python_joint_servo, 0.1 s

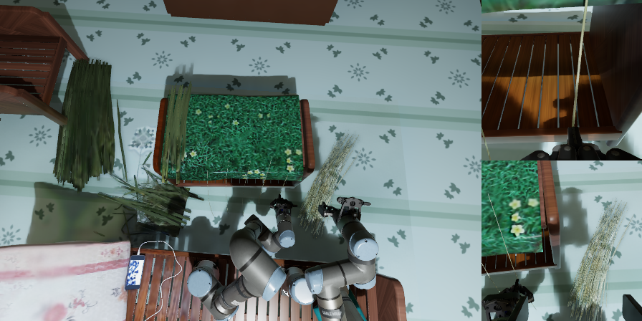R joints -73 -53 -111 -77 80 16, 373 -310 439, 50 -2 -86, -3 -100 0, 88. L joints -132 -126 -126 22 123 -33, 449 -143 34, 76 5 -65, 6 -100 0, 1. Camera 232 66 1497, 27 2 -96, 8 -100 0
right.servo_j([-1.270, -0.925, -1.936, -1.352, 1.405, 0.286])
right.gripper.move(0.088)
left.servo_j([-2.297, -2.205, -2.204, 0.390, 2.143, -0.574])
left.gripper.move(0.001)

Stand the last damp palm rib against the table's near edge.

left.servo_j([-2.284, -2.282, -2.191, 0.446, 2.125, -0.553])
left.gripper.move(0.000)
